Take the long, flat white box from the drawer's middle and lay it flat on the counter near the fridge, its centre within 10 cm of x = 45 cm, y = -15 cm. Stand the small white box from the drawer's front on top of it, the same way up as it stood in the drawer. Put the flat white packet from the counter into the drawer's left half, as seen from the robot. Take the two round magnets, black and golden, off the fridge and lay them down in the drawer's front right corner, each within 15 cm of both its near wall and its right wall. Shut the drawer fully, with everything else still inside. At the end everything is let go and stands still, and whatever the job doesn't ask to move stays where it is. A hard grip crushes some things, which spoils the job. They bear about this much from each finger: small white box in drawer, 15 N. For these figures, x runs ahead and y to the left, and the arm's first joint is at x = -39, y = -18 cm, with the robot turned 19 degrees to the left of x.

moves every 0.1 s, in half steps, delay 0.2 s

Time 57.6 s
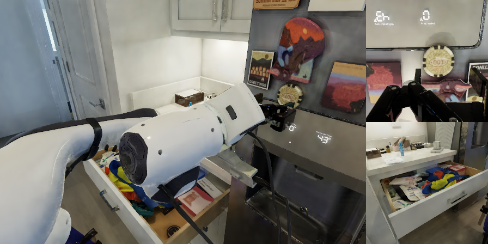C527 R555542357578502562438500578068e419541261

R564490538
R559486533505504495500
R547486520505504495500
R535486510505504497500
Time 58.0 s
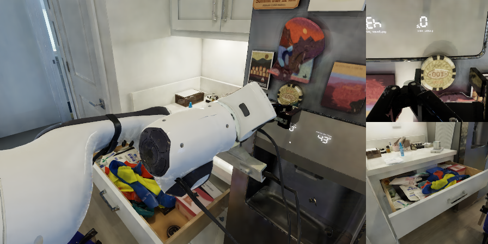C527 R561543363577503563437501577068e426540264

R526486503505504497500
R523488498505504497500
R521490498505504497500
R518490499505504497500
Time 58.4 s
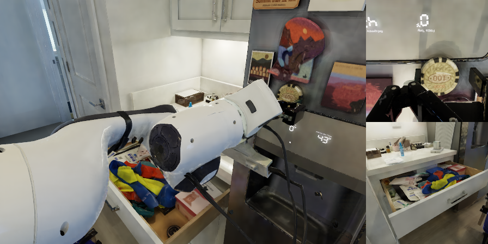C527 R563542365578502563437501578068e429539265

R516492503505504497500
R511494504
R508496503500502498460
R502498498498500498460
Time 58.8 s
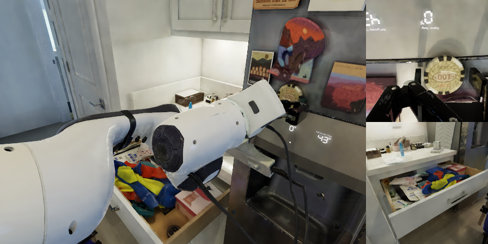C527 R565541365579500562438499578068e431539266

R501500496498500500460
R498502498498500500460
R498502498498500500460
R498502498498500500460
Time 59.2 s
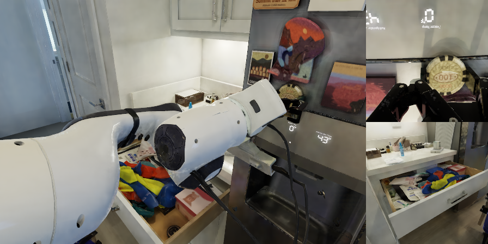C527 R566541365579500561439499579054e432538267

hold
hold
hold
hold
